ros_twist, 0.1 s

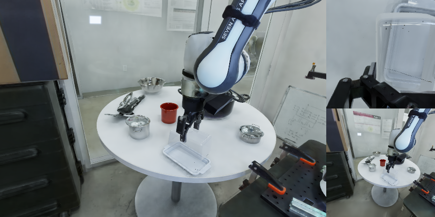R 405 179 87, -2 1 -100, -29 96 2, 79. Camera 34 548 449, 74 -50 -44, -55 -83 2

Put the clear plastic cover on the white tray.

twist: {linear: {x: -0.016, y: 0.040, z: -0.064}, angular: {x: 0.04, y: -0.03, z: -0.11}}
gripper: {position: 0.040}
